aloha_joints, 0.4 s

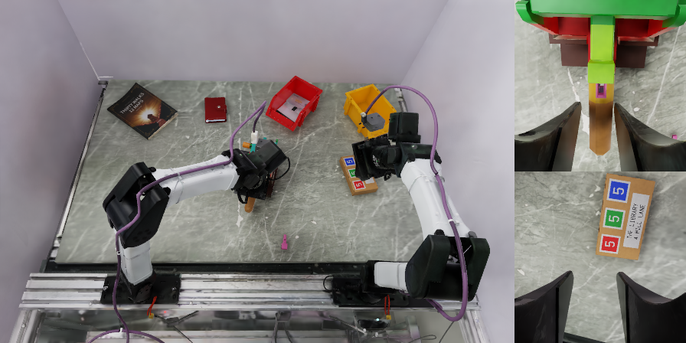R joints -3 73 60 -44 -12 -21, 300 -301 150, 54 17 -82, 34 -94 3, 49. L joints -53 104 76 -39 -19 -35, 267 15 74, 48 -9 -87, -22 -98 -2, 37. Camera -200 28 953, 52 -3 -85, 0 -100 3
[-0.916, 1.815, 1.319, -0.684, -0.340, -0.617, 0.41, -0.058, 1.280, 1.054, -0.774, -0.201, -0.360, 0.54]

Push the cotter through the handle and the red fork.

[-0.904, 1.655, 1.354, -0.853, -0.330, -0.602, 0.42, 0.081, 1.193, 0.984, -0.845, -0.205, -0.627, 0.54]
